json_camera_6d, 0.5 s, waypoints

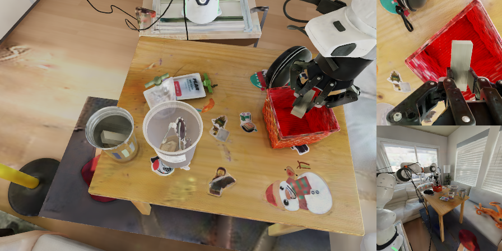R 252 -49 529, -10 50 86, 84 50 -19, 25. Camera 557, -1 -46 -89
{"arm": {"position": [0.252, -0.049, 0.529], "rotation": [0.525, -0.706, 0.474, 0.844, 0.501, -0.189], "gripper": 0.025}}

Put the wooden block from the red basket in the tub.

{"arm": {"position": [0.224, -0.117, 0.531], "rotation": [0.569, -0.676, 0.468, 0.813, 0.548, -0.197], "gripper": 0.000}}
